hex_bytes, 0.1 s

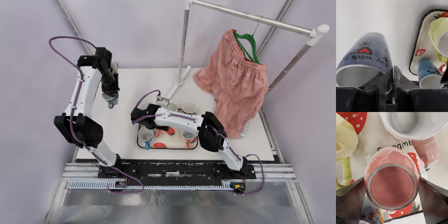R -62 759 357, 21 80 57, 95 -2 -32, 76. L -285 618 450, -4 96 27, 100 2 8, 9. Camera 856, -2 87 49, 100 3 0

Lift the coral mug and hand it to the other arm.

8008008008008008009547FE8098648037D6807FFF
